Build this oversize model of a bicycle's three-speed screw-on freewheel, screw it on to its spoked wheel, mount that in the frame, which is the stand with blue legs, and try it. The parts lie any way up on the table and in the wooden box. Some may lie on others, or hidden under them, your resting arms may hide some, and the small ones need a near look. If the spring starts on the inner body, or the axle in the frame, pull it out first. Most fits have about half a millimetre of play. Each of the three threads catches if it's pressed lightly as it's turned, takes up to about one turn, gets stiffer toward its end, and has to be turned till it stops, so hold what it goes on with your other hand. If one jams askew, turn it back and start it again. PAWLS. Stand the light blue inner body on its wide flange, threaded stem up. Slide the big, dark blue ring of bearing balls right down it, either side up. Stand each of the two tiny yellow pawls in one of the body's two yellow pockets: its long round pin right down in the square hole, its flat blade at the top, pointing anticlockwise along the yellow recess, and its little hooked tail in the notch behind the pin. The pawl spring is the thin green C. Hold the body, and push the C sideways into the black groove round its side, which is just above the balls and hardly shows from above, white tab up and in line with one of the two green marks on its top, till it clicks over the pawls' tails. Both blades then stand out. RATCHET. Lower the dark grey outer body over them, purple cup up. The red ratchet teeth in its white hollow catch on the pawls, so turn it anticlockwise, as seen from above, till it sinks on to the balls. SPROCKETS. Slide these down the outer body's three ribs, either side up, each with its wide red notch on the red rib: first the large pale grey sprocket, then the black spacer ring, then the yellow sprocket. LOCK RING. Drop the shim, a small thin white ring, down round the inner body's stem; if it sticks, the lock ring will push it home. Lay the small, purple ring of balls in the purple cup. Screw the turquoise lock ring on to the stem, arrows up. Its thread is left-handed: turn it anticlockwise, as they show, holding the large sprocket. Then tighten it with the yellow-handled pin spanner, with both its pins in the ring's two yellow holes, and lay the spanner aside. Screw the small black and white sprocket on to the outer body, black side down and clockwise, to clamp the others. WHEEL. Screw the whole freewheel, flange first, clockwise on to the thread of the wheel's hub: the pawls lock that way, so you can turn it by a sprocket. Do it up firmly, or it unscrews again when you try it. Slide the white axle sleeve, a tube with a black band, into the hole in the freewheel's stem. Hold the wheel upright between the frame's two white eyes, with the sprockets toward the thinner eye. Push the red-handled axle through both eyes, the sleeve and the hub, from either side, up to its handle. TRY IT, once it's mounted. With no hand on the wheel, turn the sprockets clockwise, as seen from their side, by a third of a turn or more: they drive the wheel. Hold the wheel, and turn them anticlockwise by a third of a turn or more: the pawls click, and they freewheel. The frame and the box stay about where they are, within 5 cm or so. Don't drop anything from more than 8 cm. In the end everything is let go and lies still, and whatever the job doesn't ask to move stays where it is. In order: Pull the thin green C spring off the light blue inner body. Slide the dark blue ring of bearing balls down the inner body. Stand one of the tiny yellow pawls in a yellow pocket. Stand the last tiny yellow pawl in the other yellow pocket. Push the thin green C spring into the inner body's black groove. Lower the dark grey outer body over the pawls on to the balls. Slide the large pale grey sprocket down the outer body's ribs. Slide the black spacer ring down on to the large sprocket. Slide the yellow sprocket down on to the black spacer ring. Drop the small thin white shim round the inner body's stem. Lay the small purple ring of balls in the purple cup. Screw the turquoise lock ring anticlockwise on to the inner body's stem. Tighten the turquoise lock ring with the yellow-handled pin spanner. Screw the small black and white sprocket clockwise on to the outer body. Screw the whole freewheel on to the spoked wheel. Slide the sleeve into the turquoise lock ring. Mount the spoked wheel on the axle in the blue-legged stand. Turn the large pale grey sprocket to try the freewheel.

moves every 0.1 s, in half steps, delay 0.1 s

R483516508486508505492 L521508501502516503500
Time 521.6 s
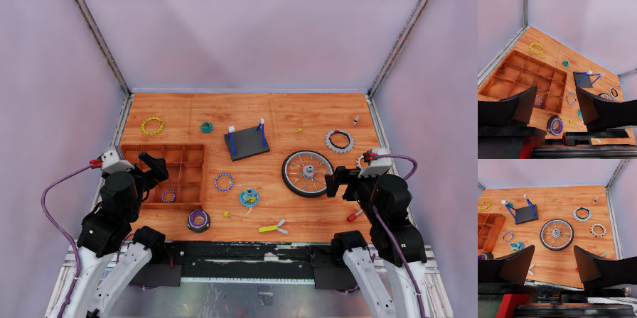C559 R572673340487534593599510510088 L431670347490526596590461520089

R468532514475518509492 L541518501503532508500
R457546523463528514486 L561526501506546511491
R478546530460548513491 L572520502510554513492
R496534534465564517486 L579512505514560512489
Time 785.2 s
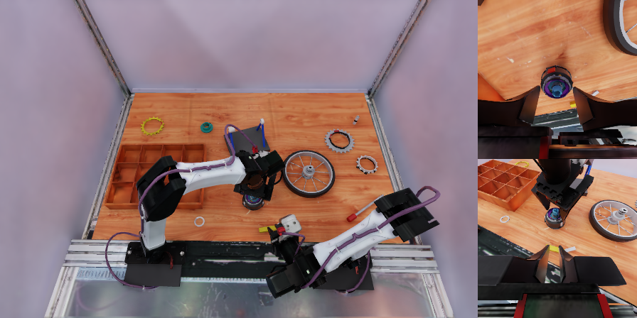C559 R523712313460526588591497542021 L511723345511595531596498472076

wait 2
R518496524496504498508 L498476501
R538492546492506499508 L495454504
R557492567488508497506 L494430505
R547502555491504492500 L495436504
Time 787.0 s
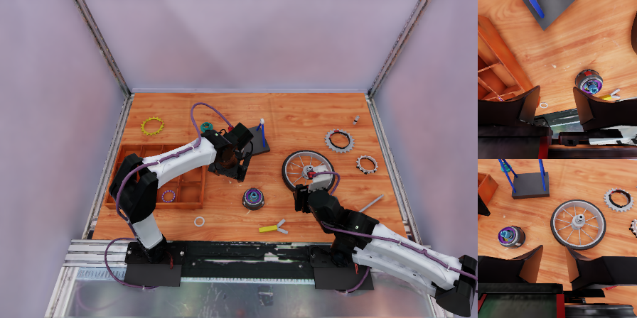C559 R552708344479545587597501523051 L487713360509595531595501468077

R499498544491478502509 L455476540508514491500
R497486552494478505509 L458478540508518491500
R519478574495488506506 L445480547508518491500
R504476560500486507500 L455480540507514490500
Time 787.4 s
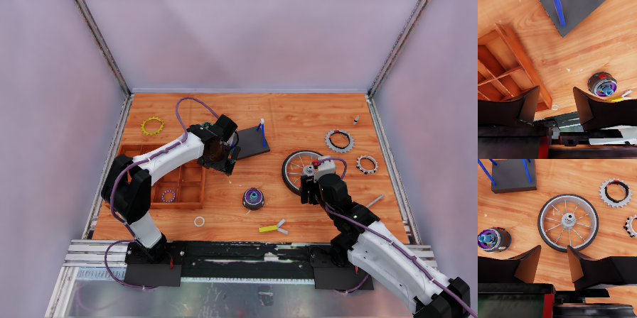C559 R559712350483554582598500521059 L478713367511594531594501466077

R500474563503482508508 L453478541508514491500
R504474568505484506508 L455478540510518490500
R525468585504490505506 L445478547510518490500
R515472572506490505500 L456478539510514490500
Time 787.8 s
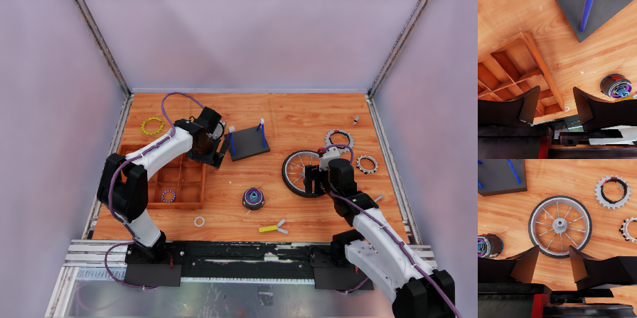C559 R564712358484560578598502519067 L468713373512594531593501463077

R516476571505488504508 L458480540510516490500
R520476573505490504508 L460480543510518490500
R535472589505494504506 L449482552511518489500
R527476575507494502500 L458482547510514490500
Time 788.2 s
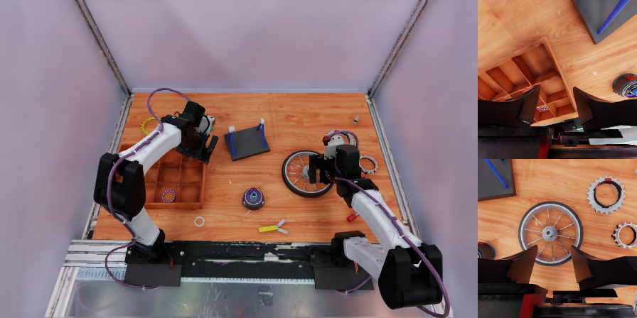C559 R570713366485565574598502518074 L458713378514594532592500460077

R526482570507494502509 L462482552511516491505
R529482574504494502509 L464484558511518491505
R540484588501496502506 L454486565511520489500
R533486573 L461486555510514490500
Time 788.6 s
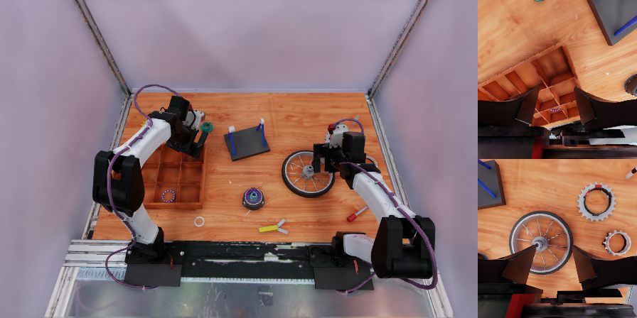C559 R576712375487568572599502515083 L449713384516593532591499458081

R533492566501496502505 L459488554511516491500
R534496564501496502505 L461486555511518491500
R548498579498498501500 L452486565513518490500
R536502560 L459488552511514491500
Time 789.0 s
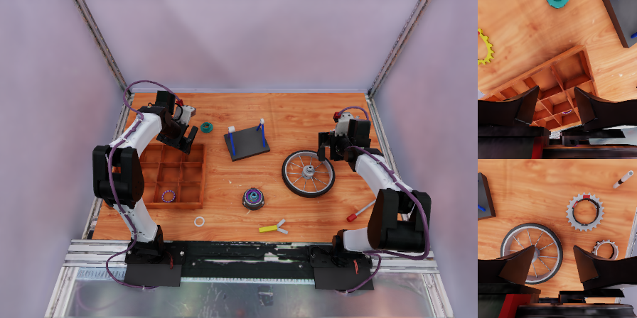C559 R583712386490570571599501513087 L440714392518593533589499455081

R535504556496496501500 L457490549510514493500
R537506558494496502500 L459490549508518491500
R549506573491500502500 L451490561510518490500
R540510555492500503500 L460490543508514491500
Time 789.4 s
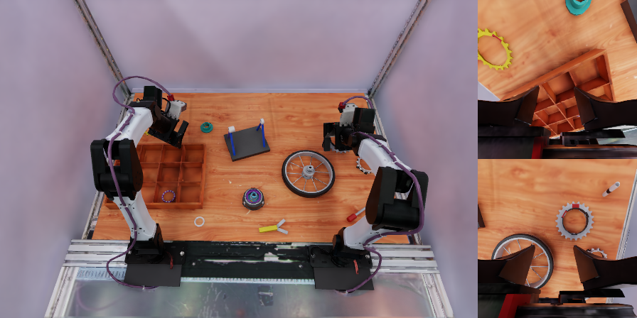C559 R590712395492573568599500511087 L431714399519592535588500452081

R538516549491500502500 L458494537505514491500
R539518548491500502500 L459492539505518491500
R551518567490500500500 L450492553507518490500
R543518550493500500500 L462494539505516491500
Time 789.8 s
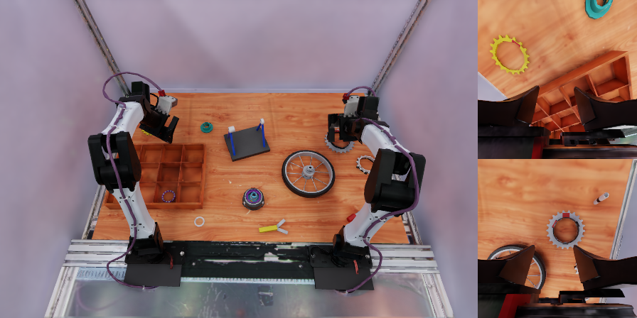C559 R596714404494576565600500508087 L421715406521591537586500450081

R531532527494500502500 L457496533504514492500
R517544509 L461496535505516491500
R517552512497498502500 L452494549507516490500
R517548515 L464496538504514489500
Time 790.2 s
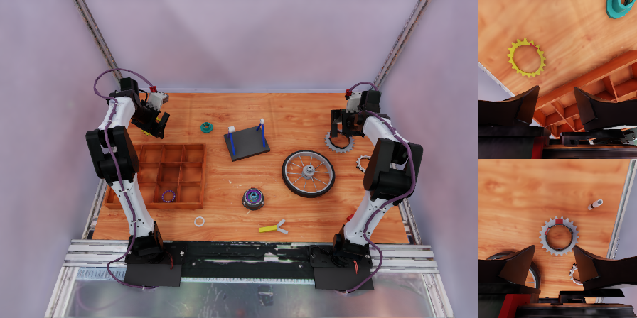C559 R599717409495578562600500507087 L412717413522590537585501447081

R514532515 L457500533503514490500
R512512516506498501500 L465500527503514490500
R512500519510498500500 L467498533504514489500
R511498517510498500500 L471498528504514489500
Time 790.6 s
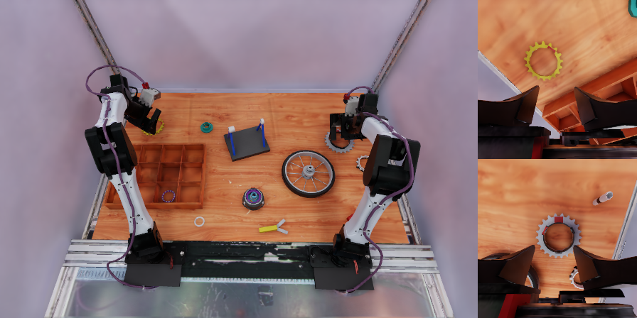C559 R600722408495581559600501507087 L403719420523590538583502444081

R512500516508498501500 L482496516503512488500
R510502513506500501500 L496502508501510489500
R503506508 L507506502501510489500
R497506502 L511508504503508490500
